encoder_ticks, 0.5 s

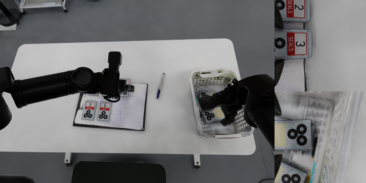R joints -60 -75 82 -80 9 -8 62, 400 -499 27, 0 0 -100, 96 27 0, 71. L joints -77 6 -101 -67 137 19 59, 514 -77 31, 34 -6 -94, -8 -100 3, 57. Camera 133 -214 858, 41 8 -91, 3 -100 -7
1369,1195,2982,1135,2151,1953,2749,71,1176,2116,896,1291,3611,2260,2720,57

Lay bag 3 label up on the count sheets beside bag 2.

1374,1205,2985,1152,2154,1947,2740,42,1195,2109,898,1313,3590,2264,2707,72
